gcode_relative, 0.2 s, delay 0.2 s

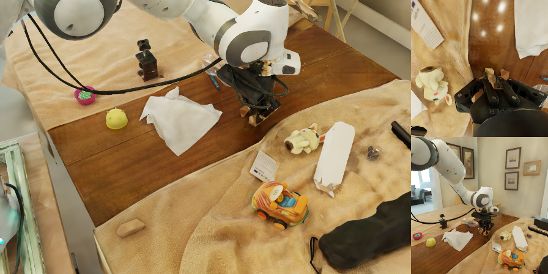R 694 31 21, 0 0 -100, -25 97 0, 22. Camera 223 -638 777, 30 63 -72, 90 -43 0

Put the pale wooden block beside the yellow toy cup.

G91 G1 X-1.6 Y0.1 Z19.7 A-0.1 B0.0 C-0.4 S0.3
